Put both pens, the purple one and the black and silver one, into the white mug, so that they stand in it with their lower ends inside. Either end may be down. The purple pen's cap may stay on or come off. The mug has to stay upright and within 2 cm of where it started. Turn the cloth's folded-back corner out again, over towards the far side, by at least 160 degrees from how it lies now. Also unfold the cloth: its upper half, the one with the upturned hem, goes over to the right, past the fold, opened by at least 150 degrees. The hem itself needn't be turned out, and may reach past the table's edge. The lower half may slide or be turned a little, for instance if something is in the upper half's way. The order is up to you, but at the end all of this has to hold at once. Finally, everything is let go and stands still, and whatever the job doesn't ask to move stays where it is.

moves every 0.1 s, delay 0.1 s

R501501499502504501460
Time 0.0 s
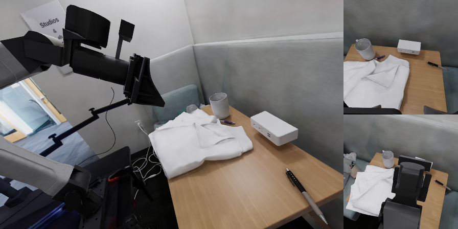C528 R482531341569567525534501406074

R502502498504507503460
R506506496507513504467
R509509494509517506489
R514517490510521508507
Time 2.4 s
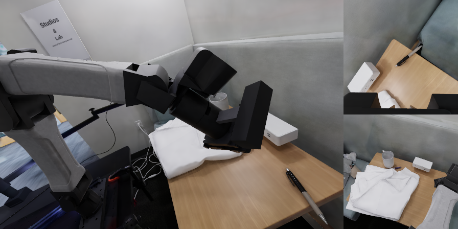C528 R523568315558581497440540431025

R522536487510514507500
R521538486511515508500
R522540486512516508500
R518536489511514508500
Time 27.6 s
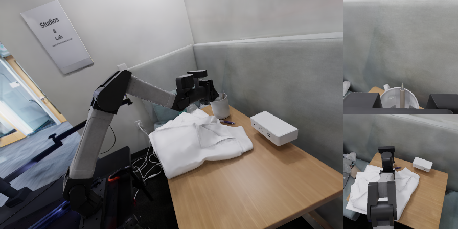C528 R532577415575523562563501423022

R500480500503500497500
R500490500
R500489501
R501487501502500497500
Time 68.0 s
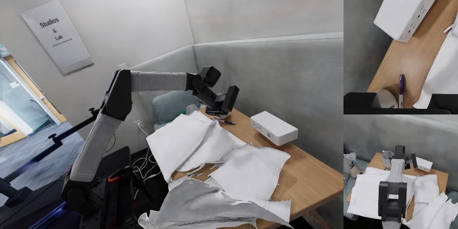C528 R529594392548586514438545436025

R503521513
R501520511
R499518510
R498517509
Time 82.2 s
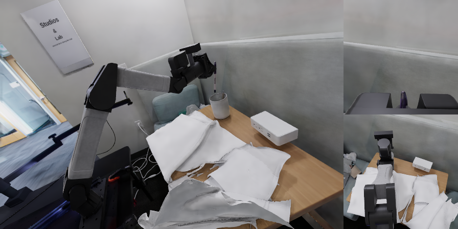C528 R538547421577501564564500423008

R495536520
R496549516
R497558510499502503492
R498562504498502504492
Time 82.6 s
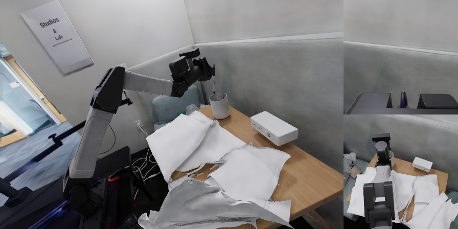C528 R537553426576498565565500424008

R497554502498502504492
R495553502497501504492
R495550502497501504492
R495548502497501504492
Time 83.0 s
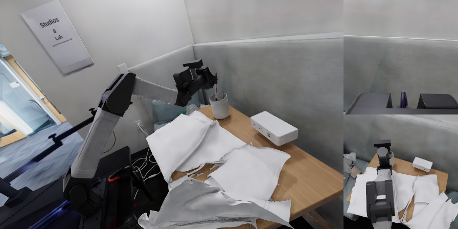C528 R538563426577498564564500423008

R495544502497501504492
R494541501497501504492
R494538501498501504492
R494536501498501504492
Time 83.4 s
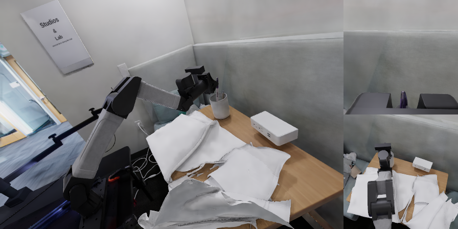C528 R538569426577498564564500423008

R494537501497501504492
R494534501497501504492
R494534501498501504492
R494533501498501504492
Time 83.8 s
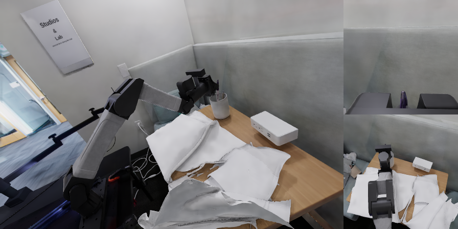C528 R538571426577498564564500423008

R494535501498501504492
R494534501497501504492
R494532501497501504492
R494528502498501504492
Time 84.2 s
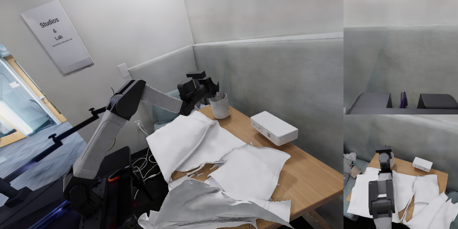C528 R538574426577498564564500423008

R495525502498501504492
R495525502498501504492
R495525502498501503492
R495525502498501503492
R495521502498501503492
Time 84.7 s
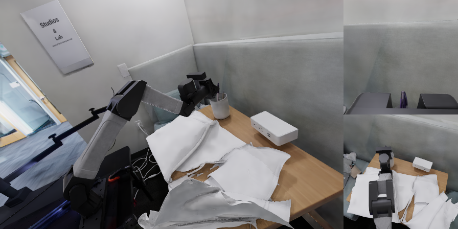C528 R537576426577500564564500423008

R496512502
R498502501
hold
hold
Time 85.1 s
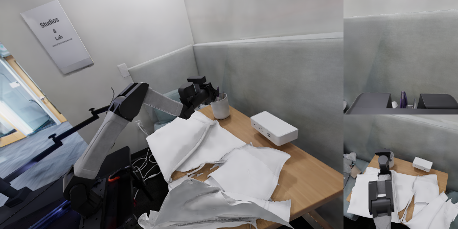C528 R536581426577502564564500423008

R500500499500500500516
R500500499500500500516
R500499499500500500515
hold
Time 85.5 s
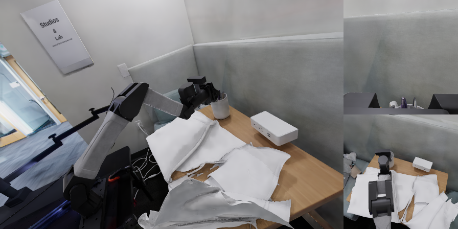C528 R536581426577502564564500423025

R501498499
R501497500
R501497500
R500493499
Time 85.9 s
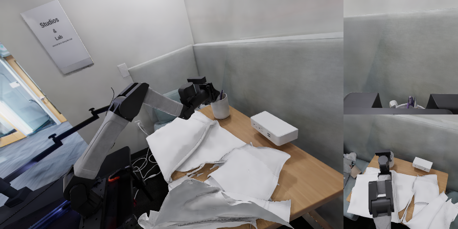C528 R536581426577503564564500423023

R500488499
R494479494
R489466491
R480455483
R475444479503500497500
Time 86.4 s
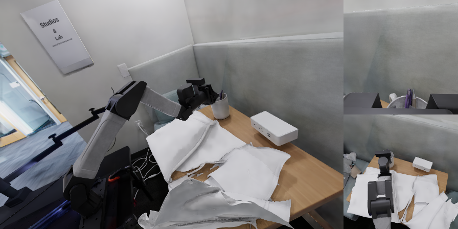C528 R532583423577507563564500423023

R472436477504500496500
R472435478505500495500
R482448486505500495500
R492464495504500496500
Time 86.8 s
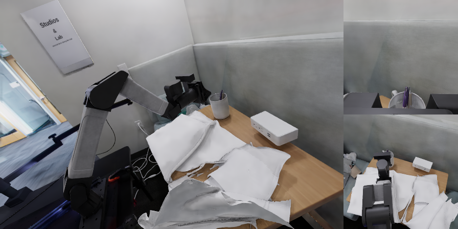C528 R523571415577506563564500423023

R498478500502500498500
R498484500
R499482501502500498500
R499481501502500498500
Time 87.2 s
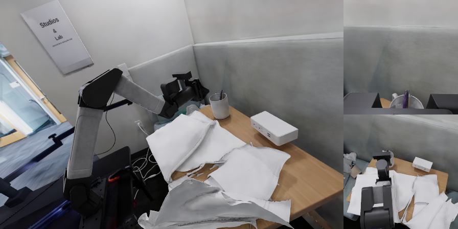C528 R522568414577505563564500423023

R500481501502500498500
R500484501502500498500
R499491502
R499499501
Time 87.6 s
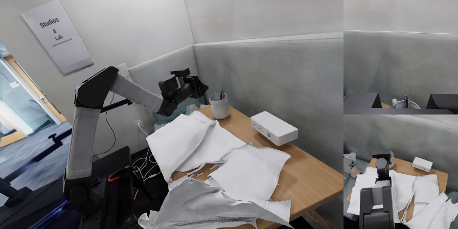C528 R522563414577502563563500423023

R499502501
R500502501
R500502500
R500502500
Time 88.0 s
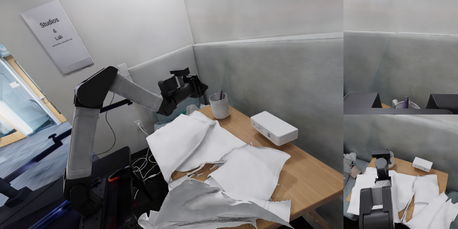C528 R522563414577502563563500423023

R500502500
R500502500
R500502500
R500502500
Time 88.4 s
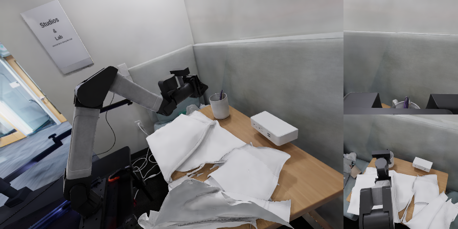C528 R522563414577502563563500423023

hold
R500502500
hold
hold
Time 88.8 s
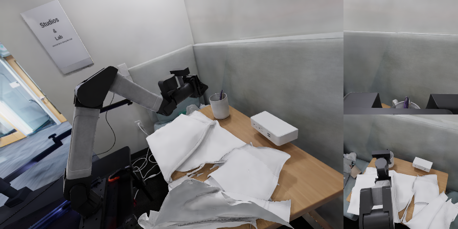C528 R522563414577502563563501423023

hold
hold
hold
hold
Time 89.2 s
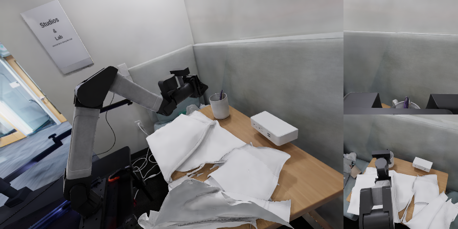C528 R522563414577502563563501423023

done
